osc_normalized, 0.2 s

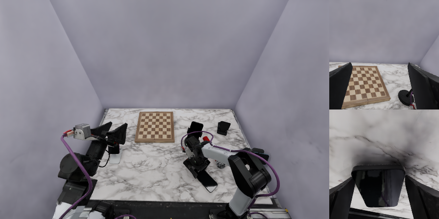R 228 -186 13, 2 1 -100, 61 -79 0, 79. L 266 226 433, 92 -24 31, -34 -88 33, 87. Camera -87 21 884, 70 0 -71, 0 -100 -1

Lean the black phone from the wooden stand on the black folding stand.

[-0.004, -0.002, 0.035, 0.000, 0.003, 0.001, -0.29, 0.000, 0.000, 0.000, 0.000, 0.000, 0.000, -1.00]
